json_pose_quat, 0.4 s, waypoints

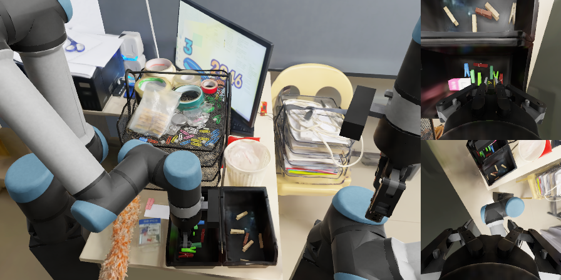R -128 -327 409, 0 -8 -100, 91 -41 3, 85. L -37 5 46, 0 0 -100, -99 -10 0, 16. Camera -448 -87 794, 73 6 -68, 10 -99 2
{"right": {"position": [-0.128, -0.327, 0.409], "rotation": [0.034, 0.838, 0.544, -0.022], "gripper": 0.085}, "left": {"position": [-0.037, 0.005, 0.046], "rotation": [0.003, -0.743, 0.669, 0.000], "gripper": 0.016}}

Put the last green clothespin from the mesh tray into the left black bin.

{"left": {"position": [-0.035, 0.004, 0.189], "rotation": [0.001, -0.744, 0.669, -0.001]}}
